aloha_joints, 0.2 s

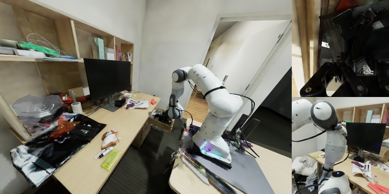R joints -23 57 -16 -133 -9 208 50, 372 -341 -124, 19 -29 -94, 93 36 8, 49. Camera 180 600 554, 46 -79 -42, -83 -54 12
[-0.407, 0.993, -0.281, -2.318, -0.154, 3.629, 0.864, 0.55]

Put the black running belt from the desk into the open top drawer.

[-0.407, 0.992, -0.283, -2.326, -0.140, 3.651, 0.870, 0.75]
